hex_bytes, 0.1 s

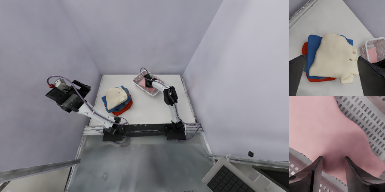R 78 886 671, 2 78 62, 100 -3 0, 36. L -408 535 353, -29 44 85, 69 -52 50, 87. Camera 955, 2 86 51, 100 -3 0

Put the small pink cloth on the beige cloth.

79680183A7FD7EE7FD960800800800800800800014
